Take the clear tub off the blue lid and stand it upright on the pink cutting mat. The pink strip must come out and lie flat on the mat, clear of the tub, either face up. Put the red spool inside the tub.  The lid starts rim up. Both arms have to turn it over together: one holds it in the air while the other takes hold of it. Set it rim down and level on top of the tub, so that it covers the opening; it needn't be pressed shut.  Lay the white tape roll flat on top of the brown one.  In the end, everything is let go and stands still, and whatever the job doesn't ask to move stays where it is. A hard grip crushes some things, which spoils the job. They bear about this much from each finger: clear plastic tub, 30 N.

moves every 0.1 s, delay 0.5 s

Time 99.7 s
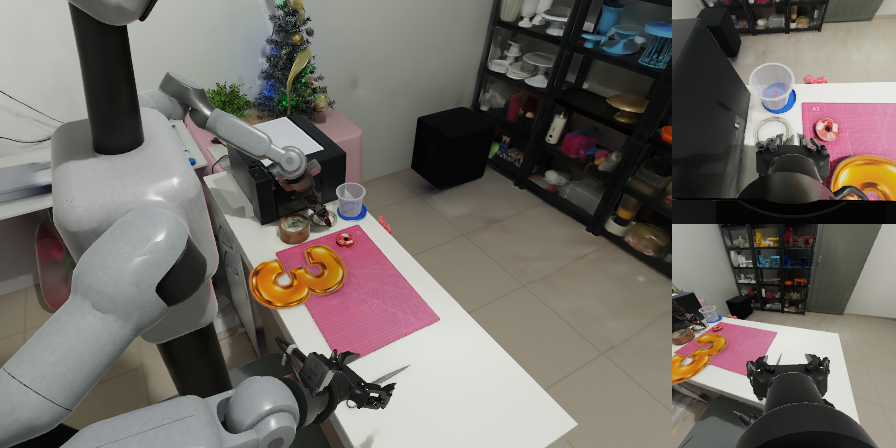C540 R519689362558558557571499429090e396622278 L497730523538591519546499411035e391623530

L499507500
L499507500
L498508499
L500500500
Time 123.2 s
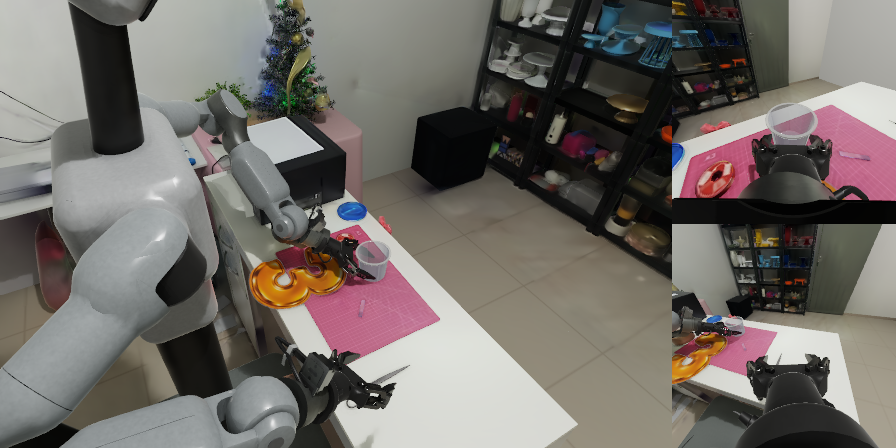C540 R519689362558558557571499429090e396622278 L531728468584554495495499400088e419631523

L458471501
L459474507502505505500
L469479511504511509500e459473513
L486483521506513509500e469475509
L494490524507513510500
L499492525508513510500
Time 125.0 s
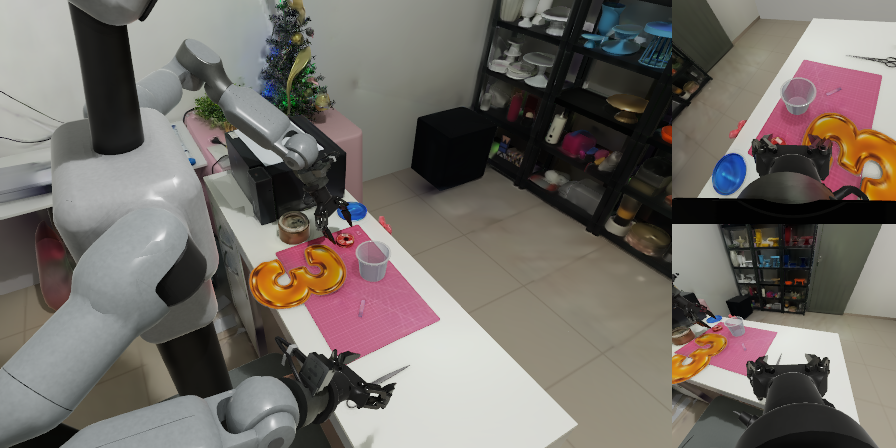C540 R519689362558558557571499429090e396622278 L509716491540589478436510423088e410601531

L505503513505506505500e525490488
L503503513505507506500
L506503510504506505500
L505502511503504504500
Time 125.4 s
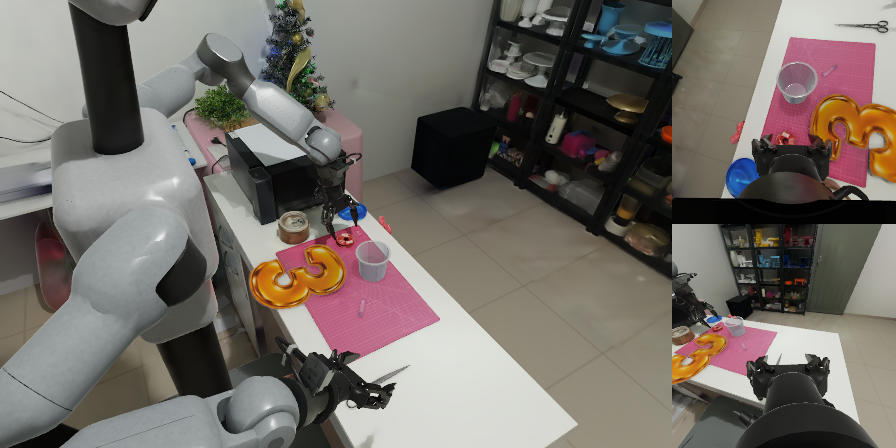C540 R519689362558558557571499429090e396622278 L511720497521596483421506439088e424597526

L503502508503504503500
L503503507503504503500
L502504506502504504500
L503503507502504504500
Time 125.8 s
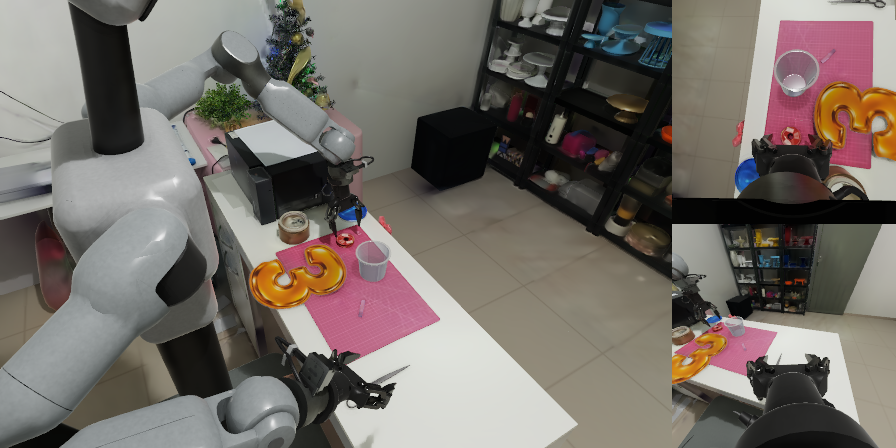C540 R519689362558558557571499429090e396622278 L512722501512598487416503446088e434594521

L502502506502502502500
L502501503
hold
hold
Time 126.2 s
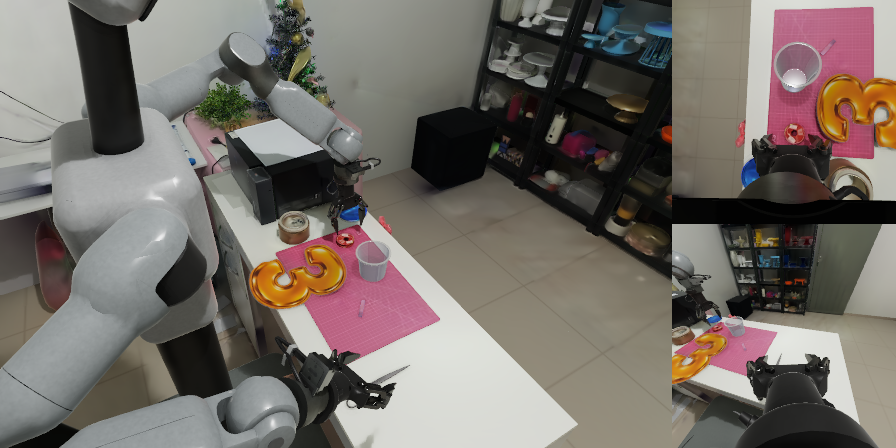C540 R519689362558558557571499429090e396622278 L513723503506599489412500452088e439594518

hold
hold
hold
hold
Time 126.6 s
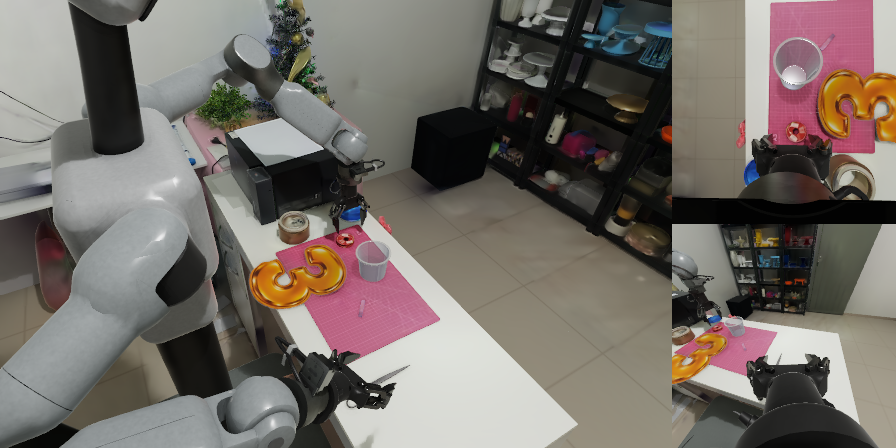C540 R519689362558558557571499429090e396622278 L513723504504599491411500453088e441595516

hold
L500502500500500500460
L501505500500500500460
L501506499500500500460
L501505499500501500474
L502505498500501500486
L502505499500500500494
L501506499
L501505499
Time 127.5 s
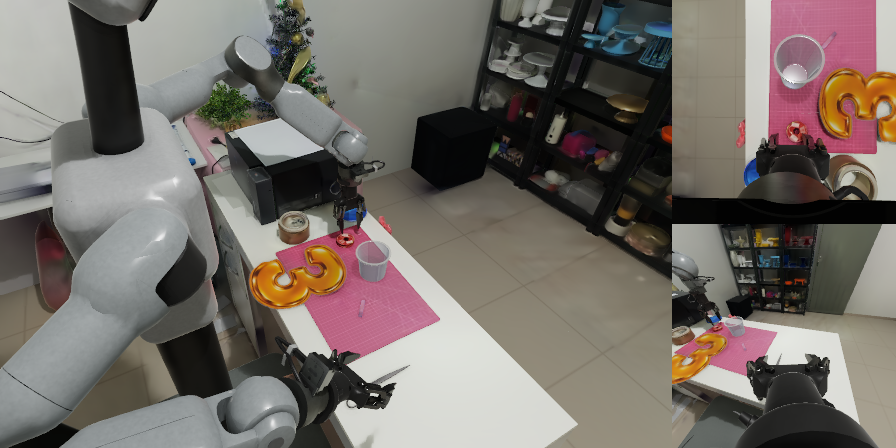C540 R519689362558558557571499429090e396622278 L513725504504600491412500453048e442595516

L501505498
L501505498
L501505498
L501505498
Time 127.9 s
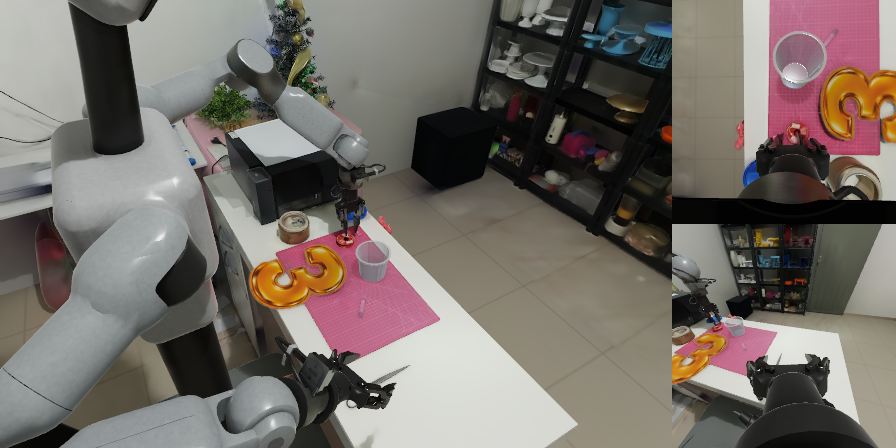C540 R519689362558558557571499429090e396622278 L514727504504600492411500454034e443597515

L502505498
L502505498
L501503498
L501500498
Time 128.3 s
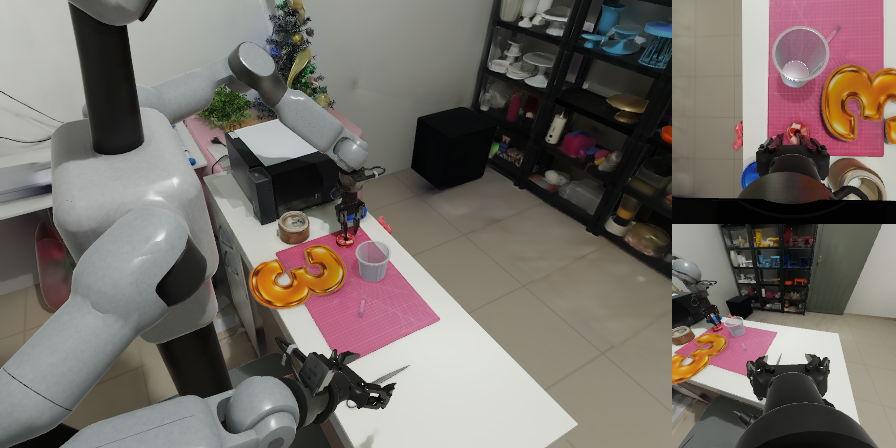C540 R519689362558558557571499429090e396622278 L514729504504600492411500454034e444599515

L501499498
L501499498
L501499498
L501499498
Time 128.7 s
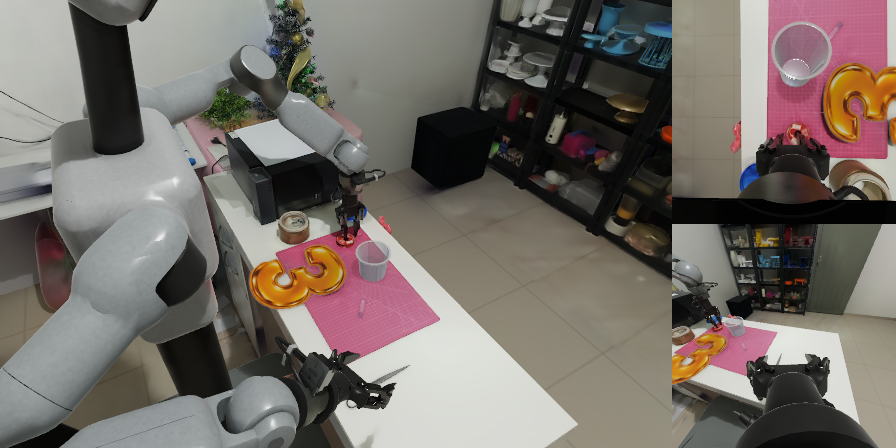C540 R519689362558558557571499429090e396622278 L514731504504600492411500454034e444600515

hold
L501499499499500500466
L500500500500500500466
L500500501500500500476
L500500501500500500476
L500500500500500500476
hold
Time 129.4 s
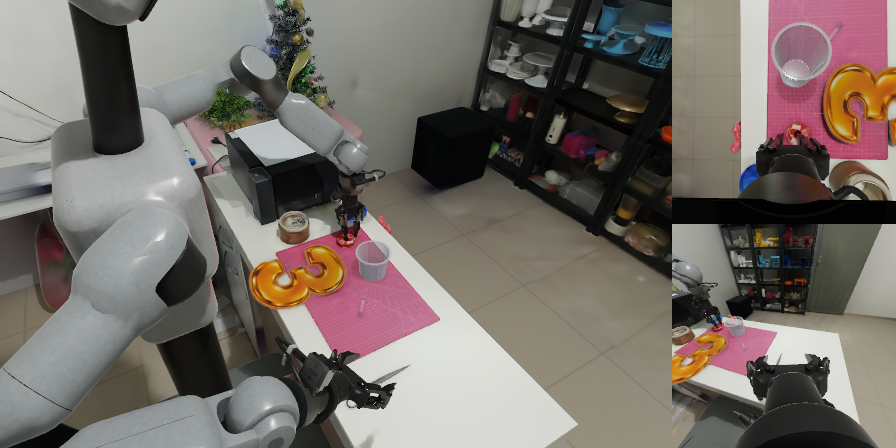C540 R519689362558558557571499429090e396622278 L514731503504600491411499454025e444600515

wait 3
L501488499
L502476497
L505460494
L505452491
L507448487
L509449485500500498490
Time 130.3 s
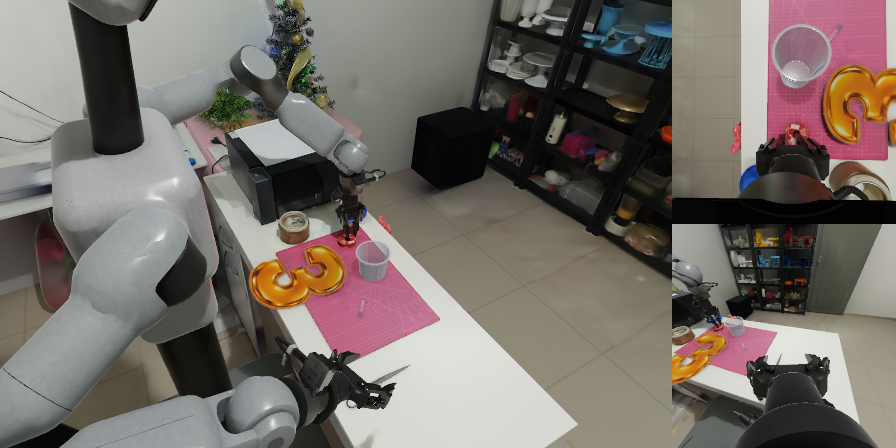C540 R519689362558558557571499429090e396622278 L514730503504600491411499454024e444598515

L512464477500500496490e494483501
L514477471500500495490e498491499
L512487470500501496490
L514492469501500495490
